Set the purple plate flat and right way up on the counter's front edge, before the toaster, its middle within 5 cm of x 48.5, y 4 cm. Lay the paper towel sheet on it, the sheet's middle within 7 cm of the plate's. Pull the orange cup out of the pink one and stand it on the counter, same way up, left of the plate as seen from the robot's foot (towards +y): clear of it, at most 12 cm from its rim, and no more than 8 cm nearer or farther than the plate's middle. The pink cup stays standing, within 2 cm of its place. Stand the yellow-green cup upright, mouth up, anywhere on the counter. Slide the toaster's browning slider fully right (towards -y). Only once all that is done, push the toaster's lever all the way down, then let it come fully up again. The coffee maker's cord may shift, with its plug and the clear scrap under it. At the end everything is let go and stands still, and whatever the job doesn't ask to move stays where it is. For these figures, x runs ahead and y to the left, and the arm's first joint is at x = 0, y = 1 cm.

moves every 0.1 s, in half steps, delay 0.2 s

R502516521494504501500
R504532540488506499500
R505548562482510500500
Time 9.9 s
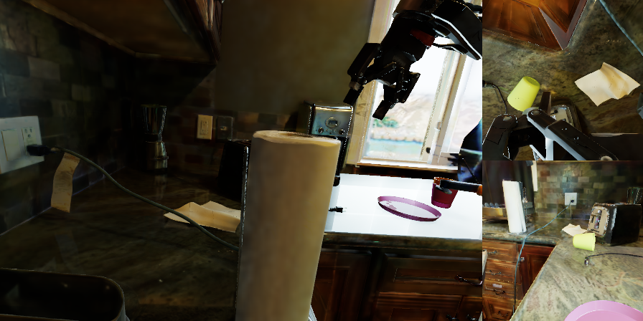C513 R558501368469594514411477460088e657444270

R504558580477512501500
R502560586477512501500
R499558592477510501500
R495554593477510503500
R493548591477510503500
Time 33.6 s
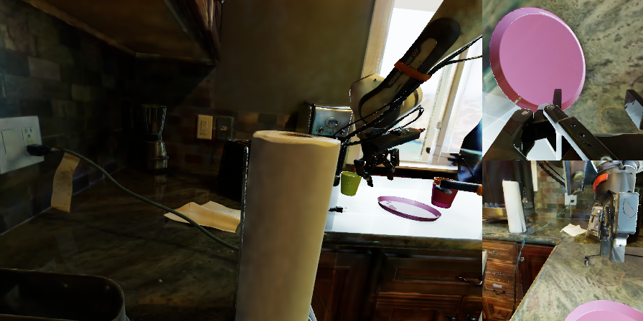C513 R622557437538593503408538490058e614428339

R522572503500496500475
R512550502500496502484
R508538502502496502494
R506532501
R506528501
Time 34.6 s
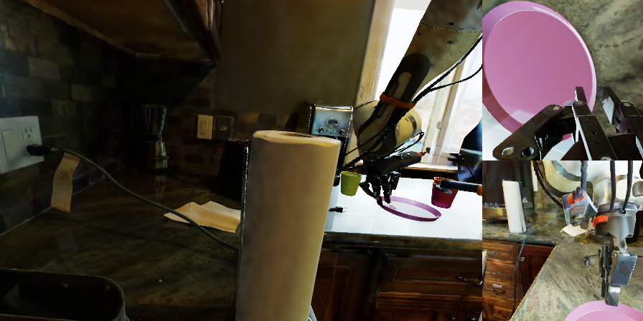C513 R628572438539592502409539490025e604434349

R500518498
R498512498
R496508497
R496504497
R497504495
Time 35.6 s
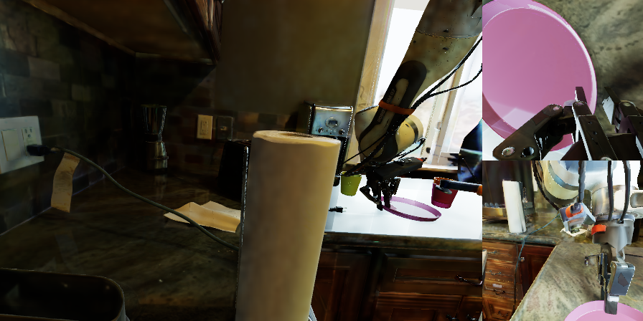C513 R629576438538592504408538488025e603435350

R498496498
R498496498
R498496498
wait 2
R500500498498500500476
R502500498498500500476
R502500500498500500478
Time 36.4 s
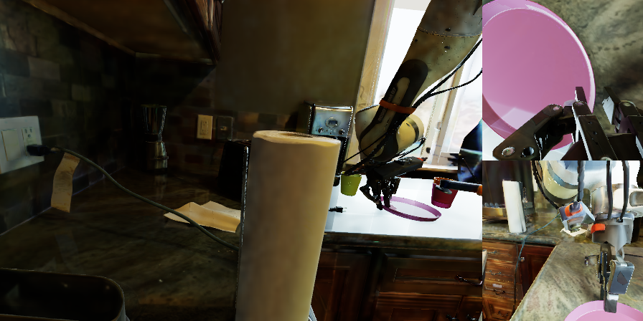C513 R629575438537593504408538489022e604435350

R500500500498502500488
hold
hold
hold
hold
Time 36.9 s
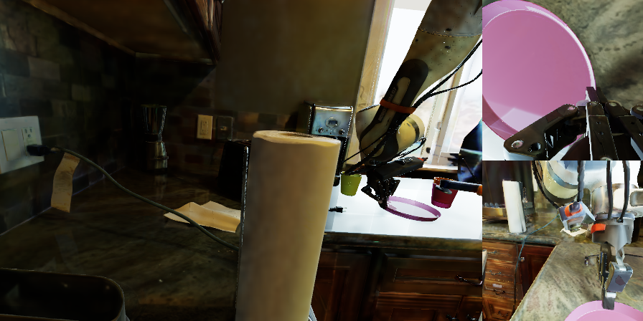C513 R629575438537593504408537489003e604435350

hold
hold
hold
R504486501
R504470501
R504446503
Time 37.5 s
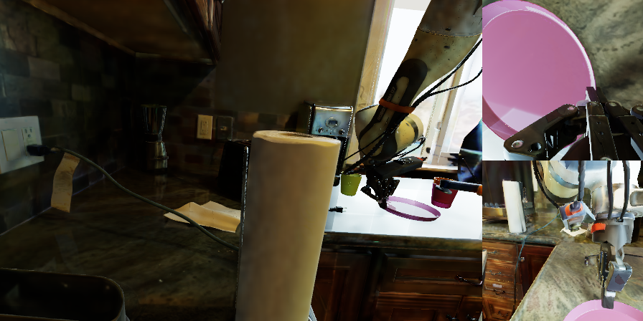C513 R628575438537593503408537489003e605434349

R501424504
R503432505
R504450503
R506472501
R508486500503496496498
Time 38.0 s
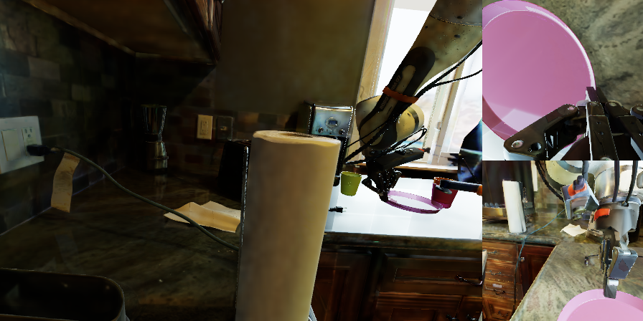C513 R628567438536593501407536490003e608432346

R508494500503496495498
R508496500503496495498
R506496499
hold
hold
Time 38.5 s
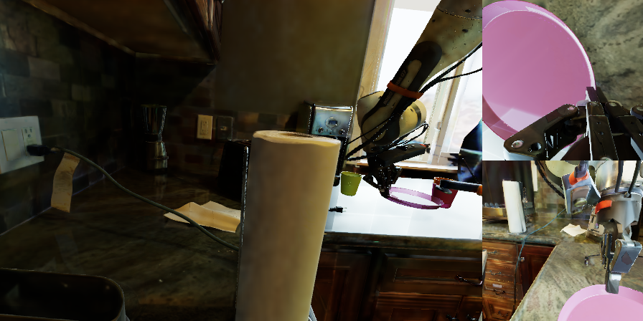C513 R629565438537593502408537488003e610431344

hold
hold
hold
hold
hold
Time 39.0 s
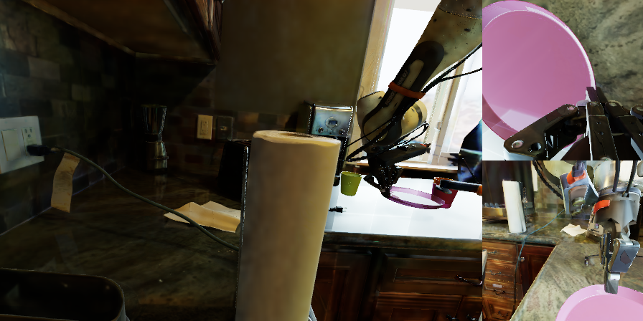C513 R629565438538592502408538489003e610431344

hold
hold
hold
hold
hold
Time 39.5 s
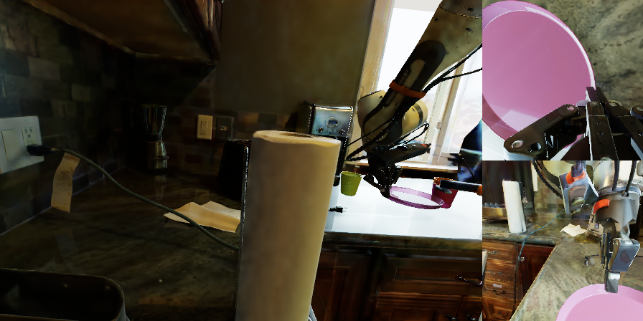C513 R629565438537593503408538489003e610430344

R478500487500492500498
R456498474500484500498
R431498459500478500498
R415496447500474502498
R408496442499474504498
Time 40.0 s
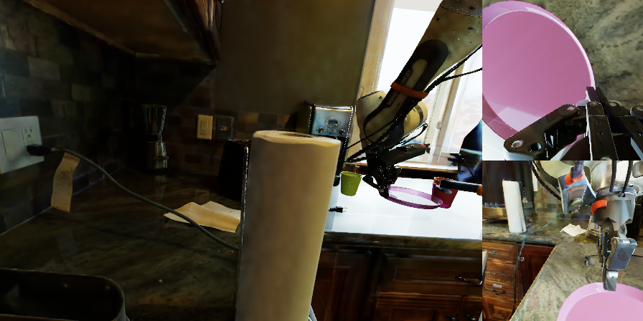C513 R625565436538592506409539483003e611430342

R410494442499472504498
R412492443499472504498
R416492443499474504498
R416492443500474502498
R418492444500472502498
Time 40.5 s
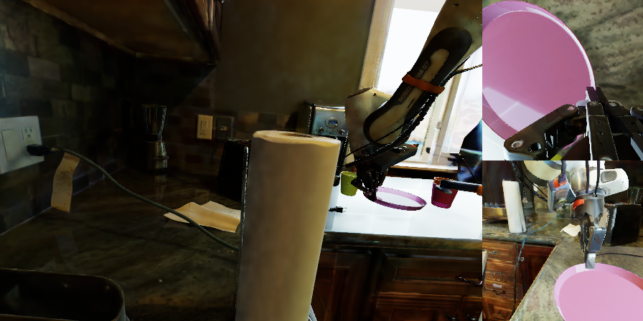C513 R608565426536592513414538467003e615427336

R419492446500472500498
R419492446498474500498
R421492447498474500498
R423492447498474500498
R425492447500474498498
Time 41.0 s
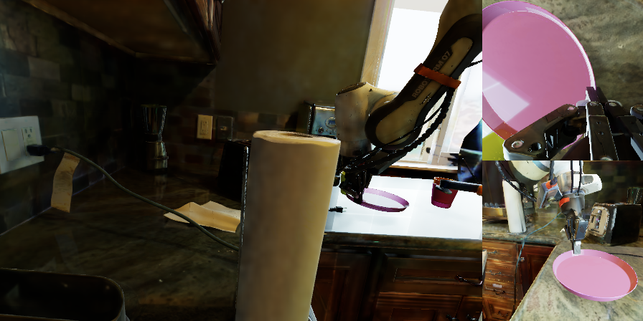C513 R591565417532593519421537451003e618425331

R425492447500474498498
R425492447500474498498
R425494447498474498498
R425494449498472498498
R425494449498472498498
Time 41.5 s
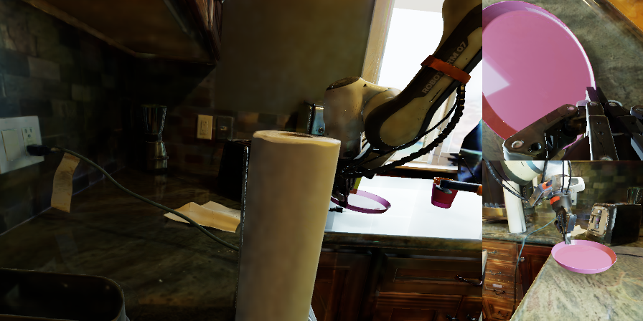C513 R576564407527593525431537438003e618425328

R424494451499472496498
R422494451499472496498
R424496451499472496498
R422496453499470496498
R422496455499470496498
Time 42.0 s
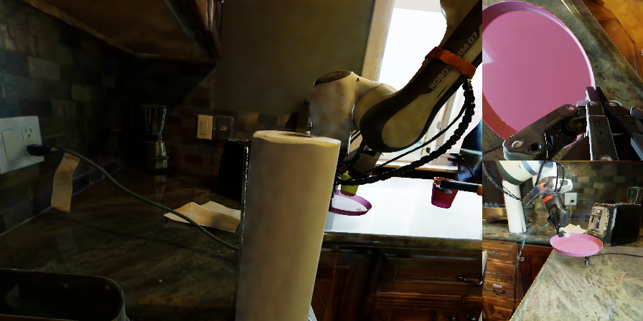C513 R560564397522593530443537427003e616424326

R419496458499470496498
R416506460498470498498
R419516467499472496498
R430524473499476496498
R451540488499484494498
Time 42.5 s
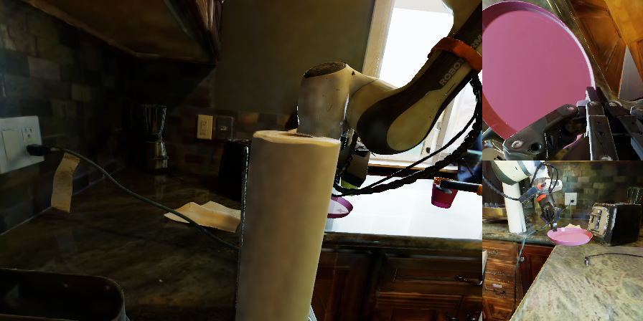C513 R546563387515593534456537418003e614425324

R469548502499490494498
R481550510499494494498
R485548515499498494498
R487542516
R488530518
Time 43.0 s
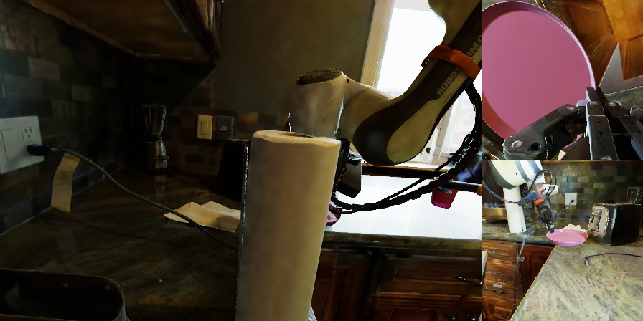C513 R541568383514593534463537415003e608426325

R488528518
R490526518
R490530516
R492532517
R492528519
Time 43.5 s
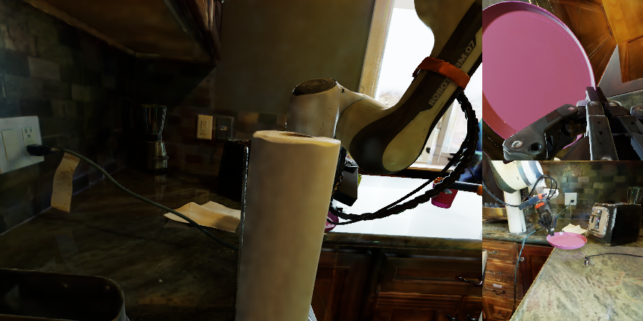C513 R541572383514593534463537415003e604427326

R492522519
R492518521
R492514521
R492512519
R494512517
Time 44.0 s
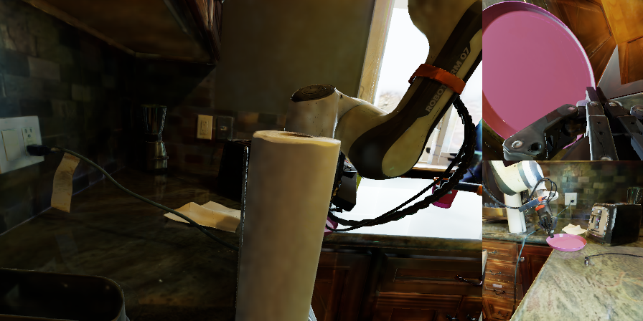C513 R540574383514593534463537415003e601428327

R496510511
R497506504
hold
R501500496
R501500494
